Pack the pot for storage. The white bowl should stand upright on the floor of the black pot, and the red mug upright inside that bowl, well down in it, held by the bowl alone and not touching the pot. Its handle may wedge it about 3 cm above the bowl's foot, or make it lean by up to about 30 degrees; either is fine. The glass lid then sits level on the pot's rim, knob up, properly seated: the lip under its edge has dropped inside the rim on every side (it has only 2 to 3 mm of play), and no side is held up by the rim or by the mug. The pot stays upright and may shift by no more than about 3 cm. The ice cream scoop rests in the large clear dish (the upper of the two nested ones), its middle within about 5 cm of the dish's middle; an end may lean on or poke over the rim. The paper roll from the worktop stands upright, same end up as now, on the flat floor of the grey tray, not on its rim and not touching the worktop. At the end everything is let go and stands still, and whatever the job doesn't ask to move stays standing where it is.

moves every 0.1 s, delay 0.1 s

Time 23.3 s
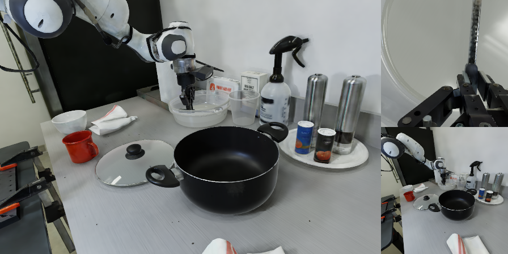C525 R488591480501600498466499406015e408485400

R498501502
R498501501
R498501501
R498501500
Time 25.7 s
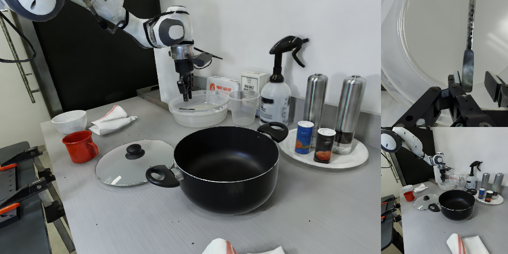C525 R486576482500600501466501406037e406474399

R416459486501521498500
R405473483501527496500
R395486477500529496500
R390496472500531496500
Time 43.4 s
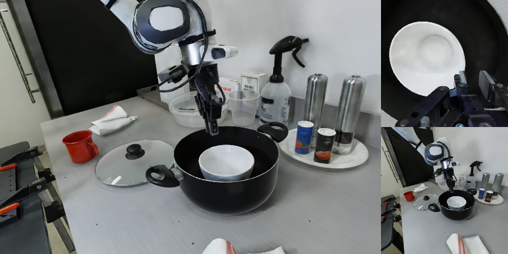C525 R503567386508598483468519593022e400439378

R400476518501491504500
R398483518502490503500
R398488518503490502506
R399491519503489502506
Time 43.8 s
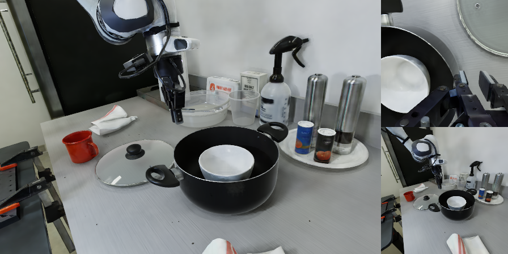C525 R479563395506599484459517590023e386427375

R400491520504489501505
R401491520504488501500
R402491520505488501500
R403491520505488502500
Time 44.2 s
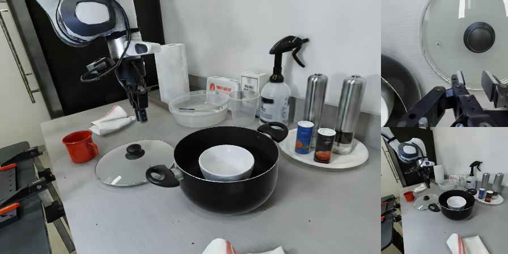C525 R453563404505599488448513585029e375419371

R405491520505489501500
R407491520504489501500
R408492520504489501505
R410493520504490501505
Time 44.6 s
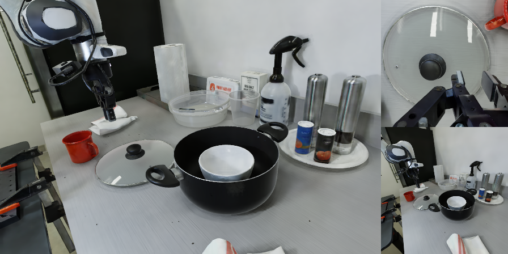C525 R427564413503600493439508579030e365415365

R418495517504491501506
R425496514504492501500
R437498510503495500500
R447500508503498500500
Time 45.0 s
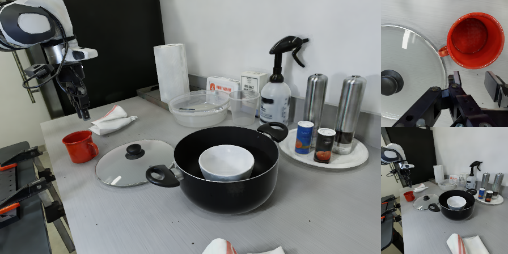C525 R404564421502600495431505572037e357413362

R461502504
R472504501
R483502497
R489500496
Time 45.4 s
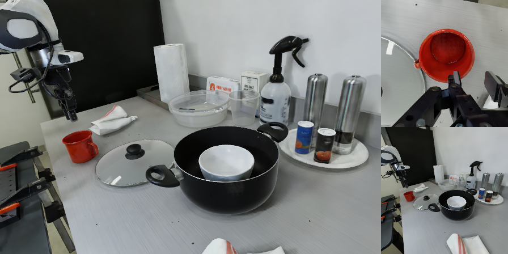C525 R393566424503600497429504571037e355412363

R492499495
R493498496
R493498496
R493498496
R494498496
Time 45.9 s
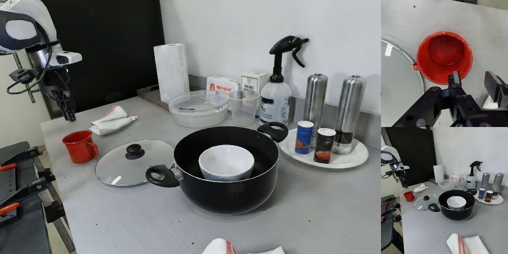C525 R392566424503600497430504571037e355412363

R496497497
R498497498
R500497499
R501497499
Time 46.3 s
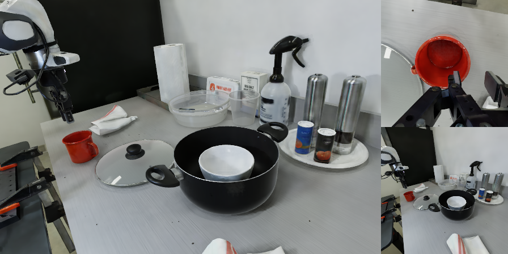C525 R391566423503600498430503571037e354412362

hold
hold
hold
hold
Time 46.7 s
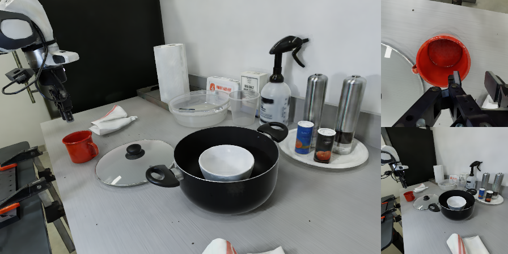C525 R391565423503600498430503572037e354412361

hold
R500507499
R499513498
R499525498
R500535499
R502539500
R503540500
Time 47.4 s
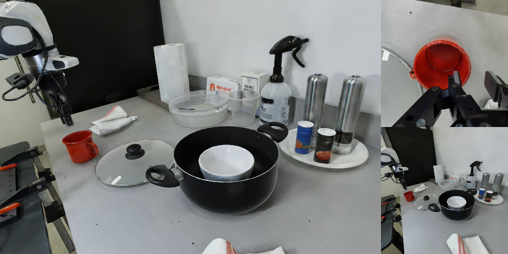C525 R390570422502600499430503572037e356413365

R504535501
R505529504
R505524506
R504521506
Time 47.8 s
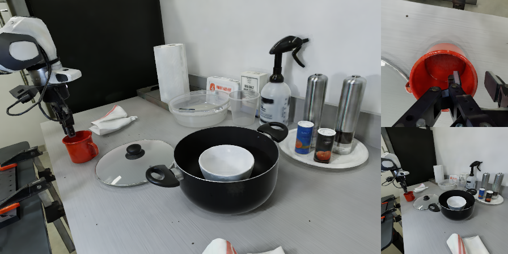C525 R390578421502600498431503572037e362416374

R503516506
R503512505
R503508505
R503506505
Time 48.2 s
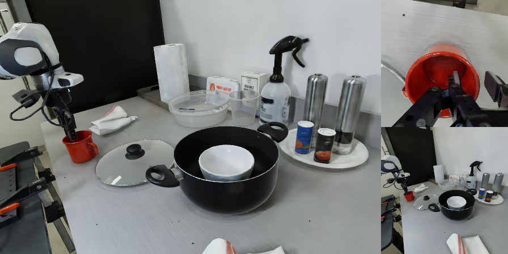C525 R390581421502600498431503572037e364418378

R503506505
R503506504
R502505503
R502504502
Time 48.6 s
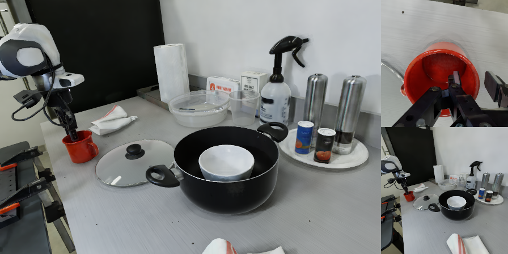C525 R390582422502600498430503572037e364418379

R501503501
hold
hold
hold
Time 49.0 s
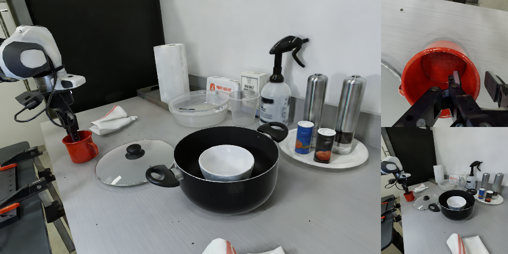C525 R390583422503600498430503571037e365419380

hold
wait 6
R500498500500500500464
R500498500500500500464
R500498500500500500467
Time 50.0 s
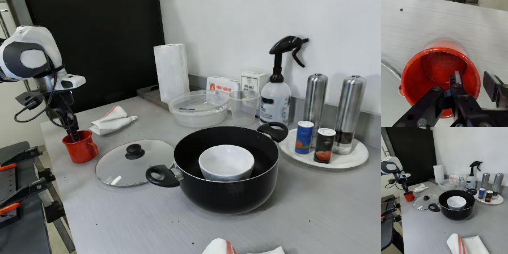C525 R390583422503600498430503571028e365419380

R500498500500500500477
R500498499500500500486
hold
R499493498
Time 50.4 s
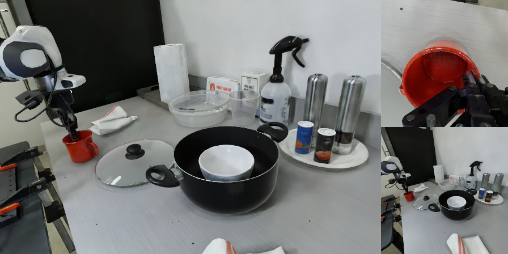C525 R391583423503600498430503571004e365419380

R499487499
R501476498
R501466497
R512455492
R521447487
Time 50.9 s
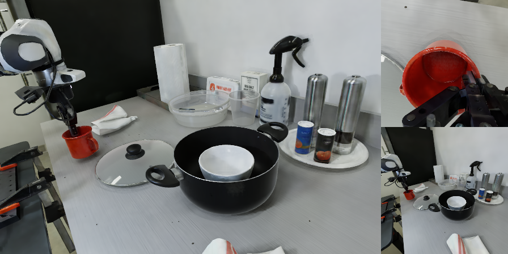C525 R392578423503600498430504572004e363417374

R537447480500501501497
R549451476500504501497
R561461472501506501497
R569469472501508502497
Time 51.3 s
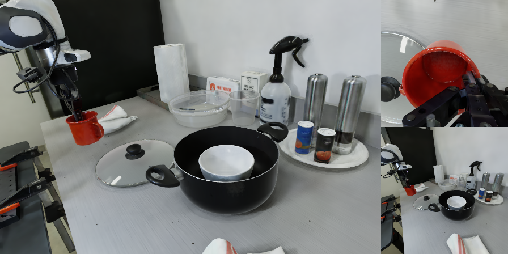C525 R404563417504600497433505574004e356412360

R574479472500509502497
R576485474500509502497
R578489476500509503497
R579492478500509503497
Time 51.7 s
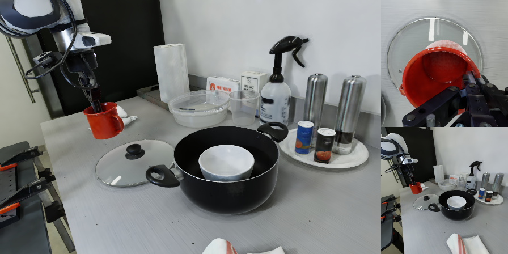C525 R427555406505600498441504581004e357412354

R581495478499510503497
R583497479499510503497
R584498479499510503497
R585498480499509503497
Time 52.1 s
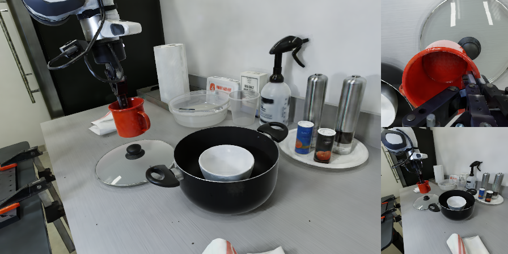C525 R450550397504600498452504587004e364413357

R586498480499509503497
R586499481499509503497
R586502482500508503497
R586505483500508502497
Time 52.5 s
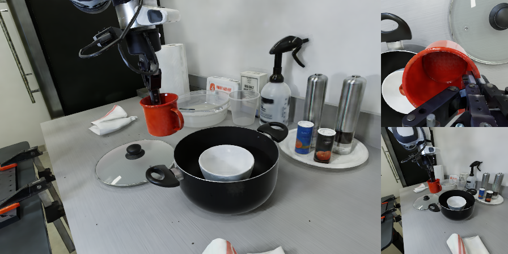C525 R474546387503600497462504593004e375418362

R581513485500506502497
R575519488500504503497
R561528494500502503497
R549535500
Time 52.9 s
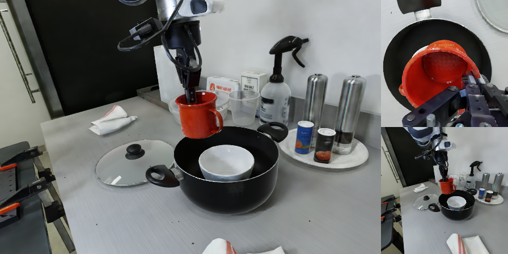C525 R495545378503600496471505596004e388425366

R533536507501498502497
R520534512502497502497
R512526515502497502497
R508517515502498502497
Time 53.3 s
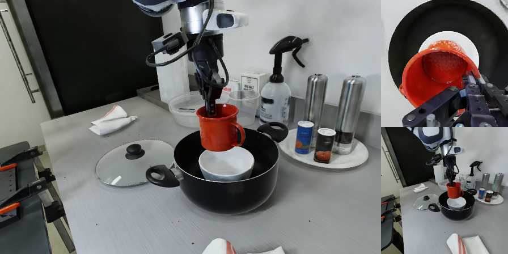C525 R504552375502600494472506596004e396433369

R507512514503498501497
R505510514503498501497
R504510513503498501497
R503511513503498502497
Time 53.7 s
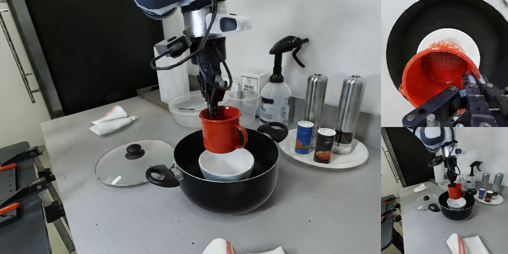C525 R505553375502600495472506596004e398434370

R502510511502498501497
R502508507
R501504503
hold
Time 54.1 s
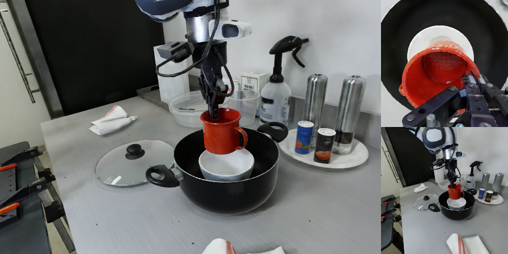C525 R506556378501600497470504595004e399436371

hold
R500498499
R499498499
R498499499
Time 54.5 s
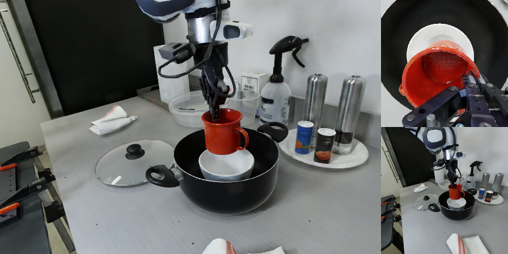C525 R506556378501600497470504595004e400437371

R498499500
R498499500
R498499500
R498499500
R498499500
R499505500
R499511499
R500523499
R501534499
R503540500
R504542500
R505536500
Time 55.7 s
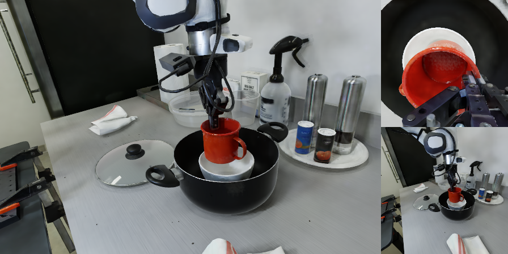C525 R505563378500600497470503595004e402439372

R505529500
R506521500
R506517501
R507515501
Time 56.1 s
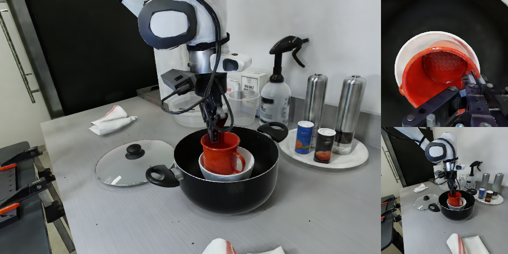C525 R505571378500600496470503595004e405443373

R507515501
R507513501
R507510501
R506508501
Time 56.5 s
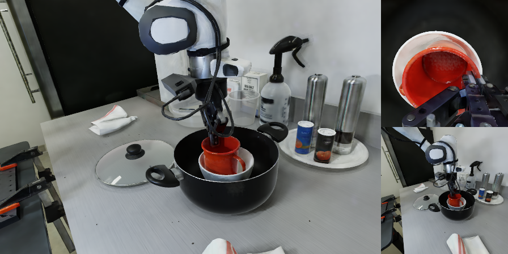C525 R505574378500600496470504595004e406444373

R506507502
R506507502
R506507502
R505506501
R504504501
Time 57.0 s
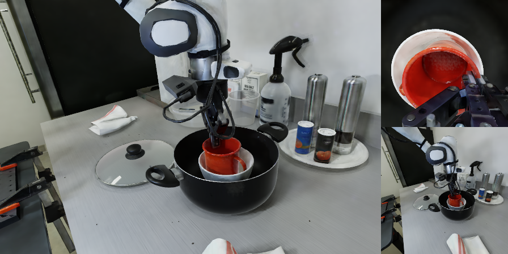C525 R506575378501600497470503595004e406444373

R503504500
R502504500
R502504500
R501504500
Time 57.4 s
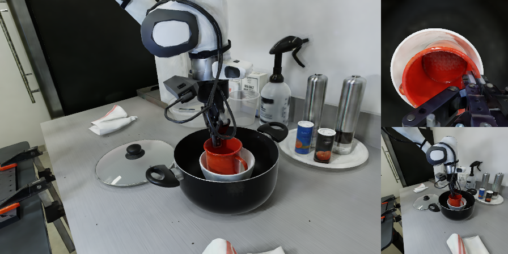C525 R506575378501600497470503595004e407445373

R500504500
R499503500
R499503500
R499503499
R499503500
R499503499
R499503499
R499503499
R499503499500500501521
R499503499500500501521
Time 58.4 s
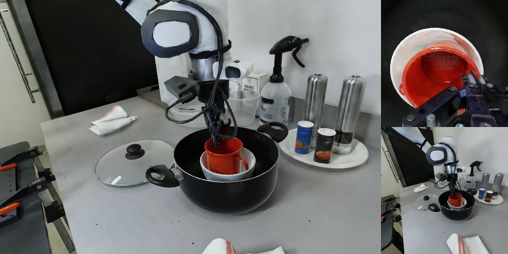C525 R507575378502600497470504595005e407445373

R499502499500500501518
R499498500500500500509
R499487501
R498481500
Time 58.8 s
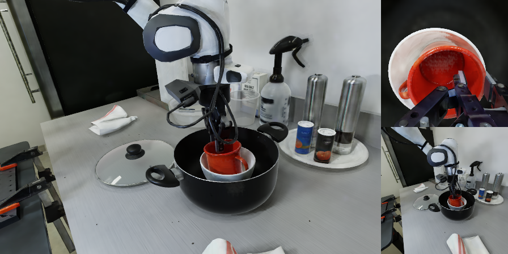C525 R507577378501600497470503595024e408446373

R495473501
R492467501
R475465506
R459465510
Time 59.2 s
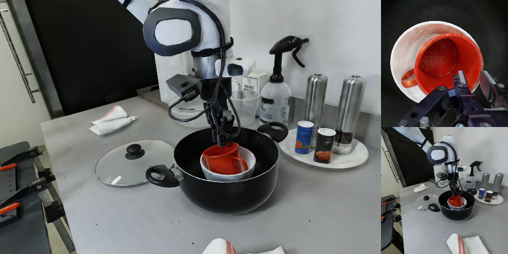C525 R509573379503600498470503595024e406444373

R436471516499498503514
R419476520499497503514
R407482523498495502522
R400486523499494501513
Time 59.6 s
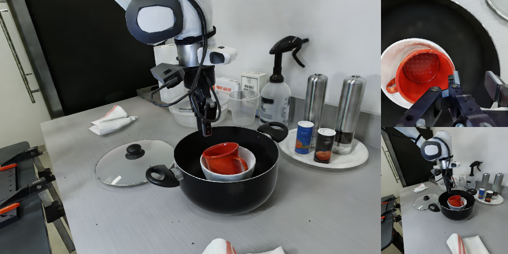C525 R497567386501600500466501594037e399436373

R396490523499493501523
R396492522500493501515
R403495520500494500523
R411497518500495500516
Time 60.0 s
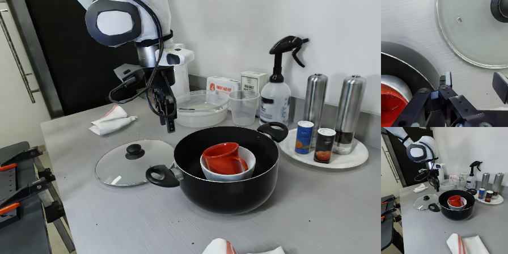C525 R471568396500600500459500591060e387426373

R426501513500497500508
R438505510
R457507504
R470508500
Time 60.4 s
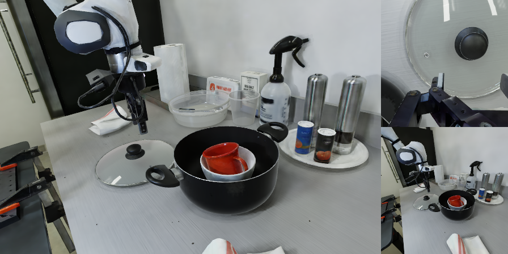C525 R452571402499600501455499590072e379422372

R482503497
R488499497
R491497497
R492496498
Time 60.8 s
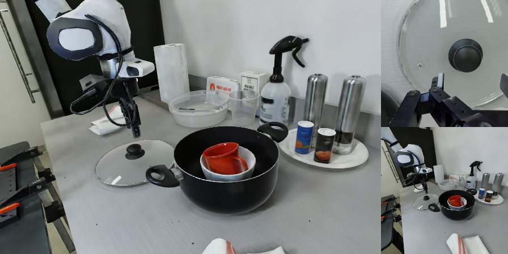C525 R448573402499600501455499589072e379422372

R492496498
R492496498
R492496498
R494495499
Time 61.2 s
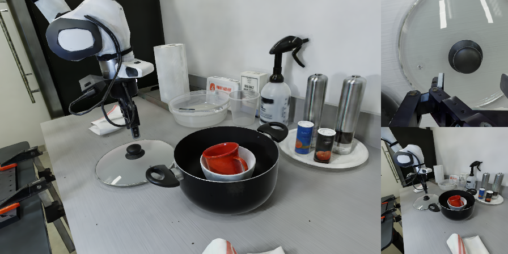C525 R447574402499600500456499590072e379422372

R496495499
R498495499
R500497498
R501499498
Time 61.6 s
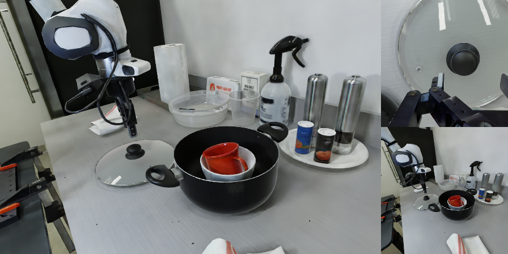C525 R446572402500600500456500590072e377421371

hold
hold
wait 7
R500510499
R499518499
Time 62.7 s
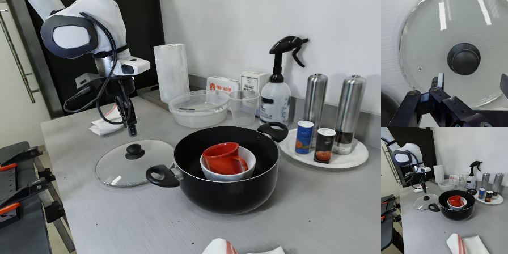C525 R446572402500600500456500590072e377421371

R500529499
R501538500
R503537502
R504534503
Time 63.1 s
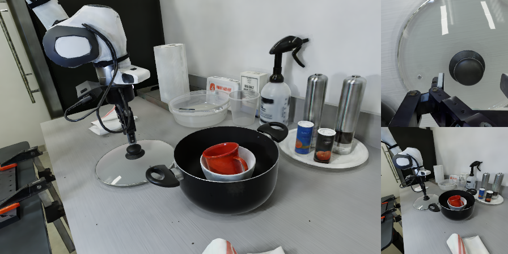C525 R444579400499600498456501590072e380423374

R506526504
R507521505
R507513505
R507508505
